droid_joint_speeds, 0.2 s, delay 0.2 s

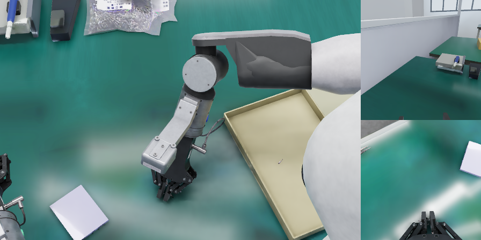R joints 48 34 -70 -77 8 9 67, 375 -26 11, -20 54 -82, 94 34 0, 6. L joints 0 12 4 -101 -11 25 -3, 568 218 143, 95 -14 -29, -15 -99 -1, 70. Camera 63 205 862, 41 -36 -84, -66 -76 0

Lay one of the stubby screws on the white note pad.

[0.16, -0.28, 0.04, 0.09, 0.03, 0.40, 0.00, 0.97, 0.00, 0.00, 0.00, 0.00, 0.00, 0.00, 0.00, 0.00]
